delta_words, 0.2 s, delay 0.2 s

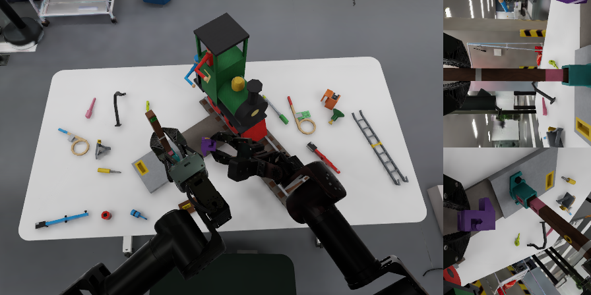R -35 789 344, -73 48 48, 11 -62 78, 28. L -163 645 312, -58 15 80, -81 0 -59, 18. Camera 856, -1 92 39, 100 1 0

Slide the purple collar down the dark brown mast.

R right 0 tipaway 0 close 28 L right 1 down 20 near 1 tipaway 0 close 18
